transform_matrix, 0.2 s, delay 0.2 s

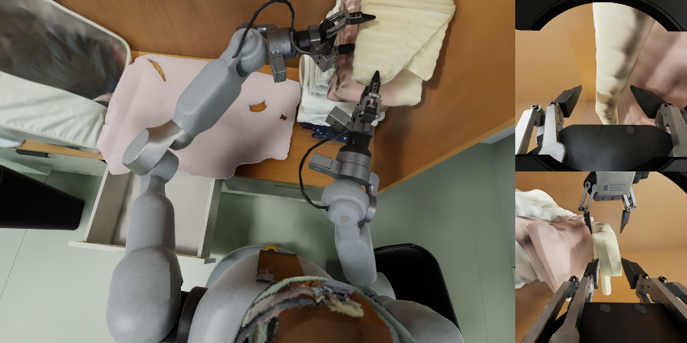R 529 -163 765, 98 -16 13, -13 2 99, 41. L 655 -143 778, 25 -97 6, 6 -4 -100, 88. Camera 111 51 1280, 30 4 -95, 13 -99 0
right matrix: 0.163 -0.129 0.978 0.529 0.987 0.021 -0.162 -0.163 0.000 0.991 0.131 0.765; gripper: 0.041
left matrix: -0.966 0.059 0.253 0.655 -0.256 -0.044 -0.966 -0.143 -0.046 -0.997 0.058 0.778; gripper: 0.088

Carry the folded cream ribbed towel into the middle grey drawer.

right matrix: 0.164 -0.130 0.978 0.529 0.986 0.021 -0.163 -0.163 0.000 0.991 0.132 0.765; gripper: 0.000
left matrix: -0.970 0.059 0.236 0.669 -0.239 -0.038 -0.970 -0.164 -0.048 -0.998 0.051 0.776; gripper: 0.084
